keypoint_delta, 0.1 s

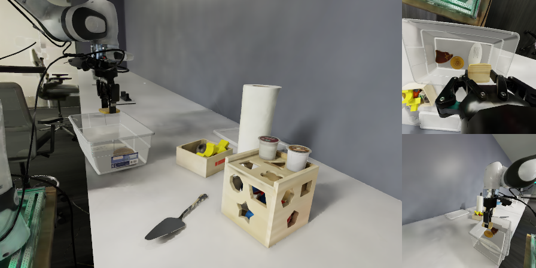R -317 210 869, -1 100 0, -66 -1 75, 66. Camera 359, 1 31 95, 100 -5 0

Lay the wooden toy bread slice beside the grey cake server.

R522486460477500528531501470
